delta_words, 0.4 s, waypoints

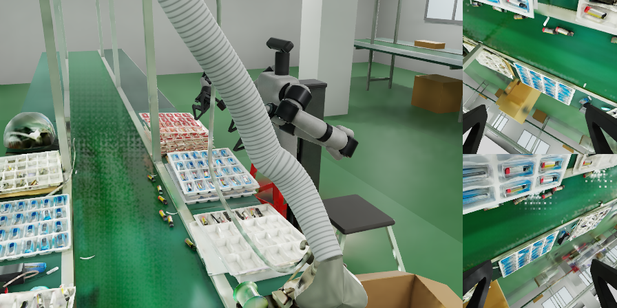R -141 539 1994, -24 70 -67, 40 -56 -73, 89. L 9 510 1548, -67 70 26, 19 50 -85, 89. Camera 864, 0 34 94, 100 0 0

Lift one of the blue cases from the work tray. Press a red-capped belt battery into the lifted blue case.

R right 4 down 59 near 44 tipnear 14 ccw 15 tipright 17 L left 46 down 59 near 8 tipaway 24 cw 4 tipleft 3
